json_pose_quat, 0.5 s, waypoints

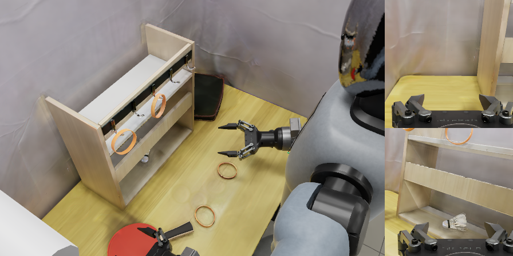R 347 -75 152, 87 46 -14, 49 -85 20, 86. L 373 338 152, 94 0 -35, 0 -100 0, 85. Camera 41 550 1006, 36 -55 -75, -84 -55 0
{"right": {"position": [0.347, -0.075, 0.152], "rotation": [0.092, -0.711, -0.257, -0.647], "gripper": 0.086}, "left": {"position": [0.373, 0.338, 0.152], "rotation": [0.000, -0.822, 0.000, -0.570], "gripper": 0.085}}

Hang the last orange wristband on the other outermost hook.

{"right": {"position": [0.312, -0.089, 0.100], "rotation": [0.107, -0.789, -0.251, -0.551]}, "left": {"rotation": [0.000, -0.821, 0.000, -0.571], "gripper": 0.086}}
